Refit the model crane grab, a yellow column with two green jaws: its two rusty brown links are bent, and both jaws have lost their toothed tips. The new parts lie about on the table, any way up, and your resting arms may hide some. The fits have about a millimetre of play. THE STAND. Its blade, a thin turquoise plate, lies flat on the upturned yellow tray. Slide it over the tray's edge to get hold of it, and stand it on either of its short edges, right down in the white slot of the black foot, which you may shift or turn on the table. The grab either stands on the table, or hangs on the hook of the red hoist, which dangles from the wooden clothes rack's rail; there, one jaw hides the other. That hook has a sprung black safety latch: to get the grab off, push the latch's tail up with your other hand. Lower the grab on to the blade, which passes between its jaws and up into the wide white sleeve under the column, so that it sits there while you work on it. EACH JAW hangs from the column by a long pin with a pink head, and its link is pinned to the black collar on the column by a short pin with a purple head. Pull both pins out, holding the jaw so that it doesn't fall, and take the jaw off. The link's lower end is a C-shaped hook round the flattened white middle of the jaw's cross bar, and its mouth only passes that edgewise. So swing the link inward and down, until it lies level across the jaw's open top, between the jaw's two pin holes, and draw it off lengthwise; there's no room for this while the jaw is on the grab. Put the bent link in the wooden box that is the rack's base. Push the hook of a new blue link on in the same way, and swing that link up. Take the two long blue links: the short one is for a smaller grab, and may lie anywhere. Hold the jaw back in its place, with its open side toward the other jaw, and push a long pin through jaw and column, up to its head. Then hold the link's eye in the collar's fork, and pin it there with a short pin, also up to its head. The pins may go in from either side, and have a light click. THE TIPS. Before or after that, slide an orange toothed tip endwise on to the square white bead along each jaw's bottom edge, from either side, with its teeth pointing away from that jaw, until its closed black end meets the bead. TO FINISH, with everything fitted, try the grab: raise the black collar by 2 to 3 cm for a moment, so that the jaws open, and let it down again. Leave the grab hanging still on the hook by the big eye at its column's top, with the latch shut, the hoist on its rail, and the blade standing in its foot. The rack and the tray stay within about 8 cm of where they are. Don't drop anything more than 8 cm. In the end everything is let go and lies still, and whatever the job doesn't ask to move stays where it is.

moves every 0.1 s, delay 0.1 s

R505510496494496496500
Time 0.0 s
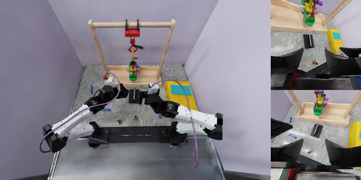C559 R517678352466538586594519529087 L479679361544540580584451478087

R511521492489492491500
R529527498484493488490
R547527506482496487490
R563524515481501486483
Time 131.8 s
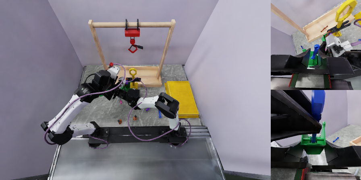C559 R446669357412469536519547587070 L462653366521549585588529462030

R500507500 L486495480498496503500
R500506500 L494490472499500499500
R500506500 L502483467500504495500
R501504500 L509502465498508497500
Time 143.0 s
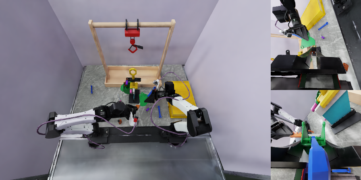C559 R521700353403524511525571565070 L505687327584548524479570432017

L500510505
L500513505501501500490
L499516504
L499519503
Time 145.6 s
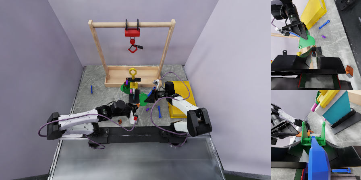C559 R521700353403524511525571566070 L505692332585547525480572433017

L506506508
L505506508
L505506507
L505506507
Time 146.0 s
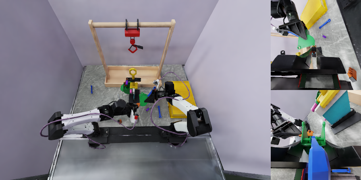C559 R521700353403524511525571566070 L506695334585546525480572433017

L505506507501501500490
L505506508
L505506507
R499499498 L505507508
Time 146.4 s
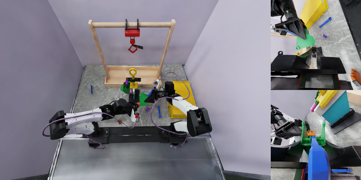C559 R521700354404524512526571566070 L507698337585547526480572434017

R499499498 L505506507
R499499498 L505507507
L505507507
R500499498 L505507507
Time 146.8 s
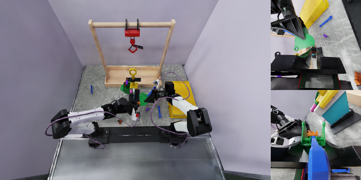C559 R521700354404524512526571566070 L508700340585547526480572434017

R500499498 L505506506
R500499498 L505505505
R500499498 L504505505
R500499498 L504505505
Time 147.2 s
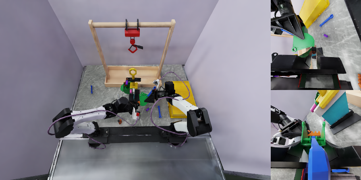C559 R521700354404524512526570566070 L509702342585547525480572434017

R499499498 L504506505
R499499498 L503504503
R499499497 L502503501
R498498496 L502503500
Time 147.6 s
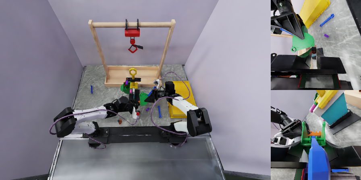C559 R522700355404525513527570566070 L509703343585546525480573434017

R498498496 L502503500
R498498496 L502503500
R498498496 L502503500
R498498495 L502503500
R498498495498498501490 L502503500
R498498495498498501490 L500502498499499502490
R498498495498498501490 L498502496499498503490
R498498495498498501490 L498498494499499502490
R498498495498498501490 L498494494
R498498496 L498495495499499501516
R499498496 L498495496499499501516
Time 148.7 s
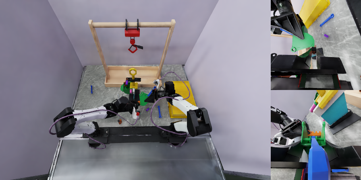C559 R521700355404525513527570566070 L509703343585546525480573434017

R499498498 L499495497499499501515
L499495498
R502501505 L499495498
R502502505502502498490 L499495498
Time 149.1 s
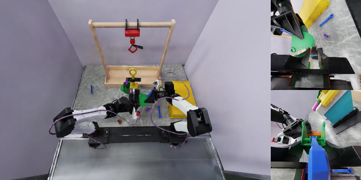C559 R521699352403523509523573564070 L509703342585546525480573434031

R502502505502502498490 L499494499
R501502505502502499490 L498495501499497501500
R501502504502502499490 L496499503499496501500
R501502504502502499490 L496497498499496501500
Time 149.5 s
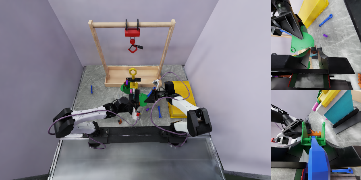C559 R521699352403523509523573564070 L509703342584548525479572434031

R501502504502502499490 L496495492
R501502503 L498488487500499500500
R500502502 L499482485
L500481487501500499500
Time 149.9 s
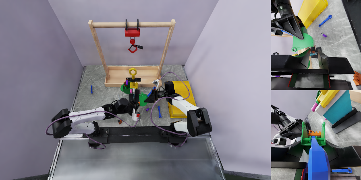C559 R521699353403524510525572564070 L508700339584548526479572433031

L500483487
L500491493500499500469
R500502498 L500497497499499500469
R500502498 L500504504499499500480
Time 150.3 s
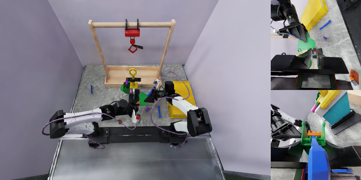C559 R521699354404524511525571566070 L509694334585546525480573435011

R500502497 L501508508
R501502498 L503511510
R501502498 L504514512
R501502498 L506516512
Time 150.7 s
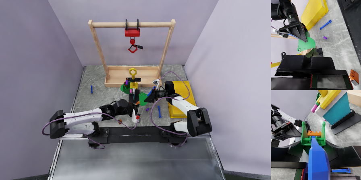C559 R521699354403524511525571566070 L509695335585546526481573434000

R500502497 L506516510
R500502498 L505514507
R500501498 L504515506
L503516506501502501500
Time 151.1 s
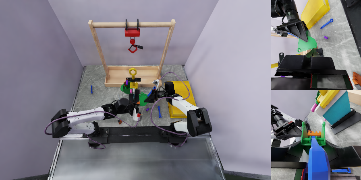C559 R521700354404524511525571565070 L510696338585546526482572433000

L503519507
L502519505
L500517503
L499515501
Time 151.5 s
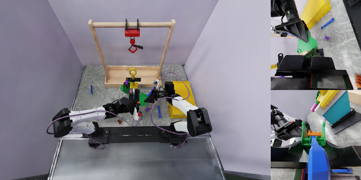C559 R521700354404524511525571565070 L511697340585546527482573434000

L499513500
L499514500
L499513501
L499513501
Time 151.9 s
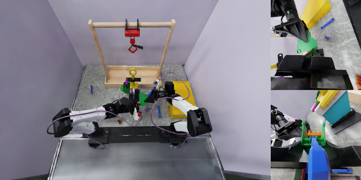C559 R521700354404524511526571565070 L511698340585545526482573434000

L499511501
R500498498 L499509500
R499497498 L498507499498499503500
R499496497 L497506499498499502500
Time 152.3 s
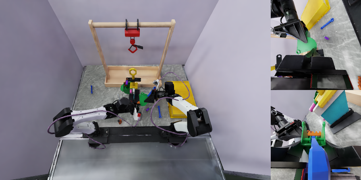C559 R521701354404525513528571565070 L511699340586544525481574435000

R499496497 L497506500498499502500
R499496498 L497506500
R499496498 L497506499499499502500
R499496497 L497506499
R499496498 L497505500
R499496498 L497505500
R499497498 L497505500
R499497498 L497505500
R499497498 L497505500
R499497498 L498507501
R499497498 L499508503
R499497498 L499510505
R499497498 L499512506499499503500
R498497497 L498511505499499503500
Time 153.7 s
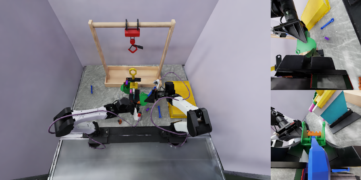C559 R522701355404526514528571565070 L512700341586544525481574435000

R497497496 L497511504499499504500
R497497496500497501490 L496511503499499504500
R497497496500497501490 L496511503499499504500
R497497496499497501490 L496511503499499504500
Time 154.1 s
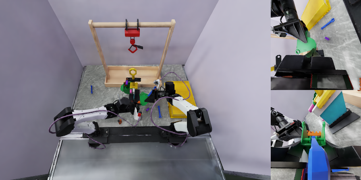C559 R522701355404526514529570565070 L512700341586544525482574435000

R497497496499497501490 L496510503499499504500
R497496496499497501490 L496510503499499504500
R497496496499497501490 L496510503499499504500
R497496496499497501490 L497512505499499503500
R497496496 L498513507499499503500
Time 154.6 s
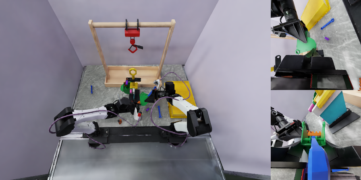C559 R522701355404526514529570565070 L512700341586544525481574435000

R497496497 L498515508499499503500
R496495497499498502490 L498516509499498504500
R496494495498497502490 L498515508500498504500
R495493494498497502490 L497513506500499504500
